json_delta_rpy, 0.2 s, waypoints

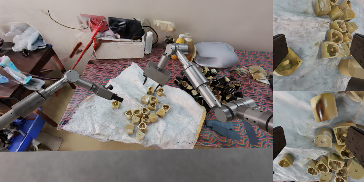R 619 -106 119, 0 24 -97, -50 -84 -21, 78. L 526 101 121, 3 -73 -68, -69 -51 52, 78. Base. Camera 87 -3 798, 59 -1 -81, -2 -100 0

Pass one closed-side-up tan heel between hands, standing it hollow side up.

{"right": {"position": {"x": 9.3, "y": -4.7, "z": -1.2}, "rotation": {"roll": -4.0, "pitch": 0.1, "yaw": -0.6}}}
